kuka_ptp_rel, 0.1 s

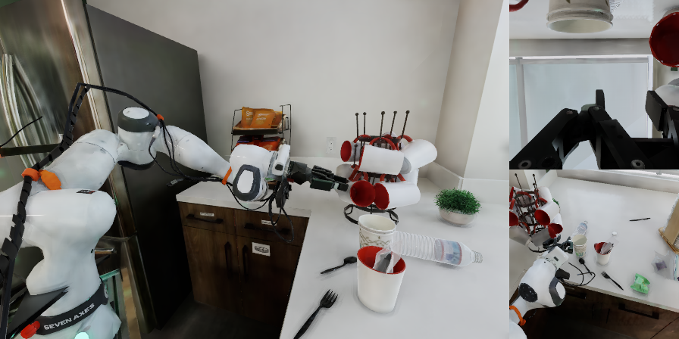R joints 60 64 -75 -125 51 194 25, 667 -248 211, 58 -77 -25, 81 59 4, 45. Camera 130 -565 426, 56 79 -27, 81 -59 -5

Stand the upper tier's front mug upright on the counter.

PTP_REL {A1 0.01, A2 2.19, A3 -2.05, A4 2.37, A5 -0.27, A6 -3.52, A7 1.00}
GRIP(35.3)
